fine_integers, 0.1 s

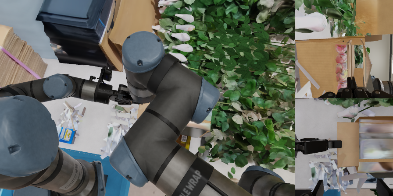R 322 27 267, 0 0 -100, 1 -100 0, 82. L 370 54 130, 0 -99 -17, 0 -17 99, 2. Camera 127 -17 899, 32 6 -95, 17 -98 0
32235,2702,26670,-31408,-98,24,8193,36976,5377,13013,17440,-33,45,197

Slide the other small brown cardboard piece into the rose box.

32234,2701,26668,-31404,-98,21,8232,36974,2542,12910,17432,-28,35,0
